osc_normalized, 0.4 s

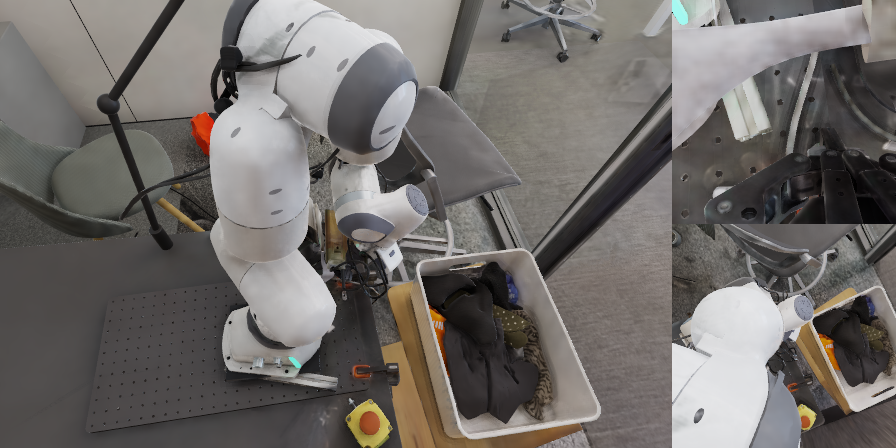R 104 176 136, -51 6 -86, 6 100 3, 0. Camera 76 -287 1028, 5 56 -83, 100 -9 0

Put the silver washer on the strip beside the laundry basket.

[-0.005, 0.006, 0.016, 0.000, -0.004, -0.007, 0.99]
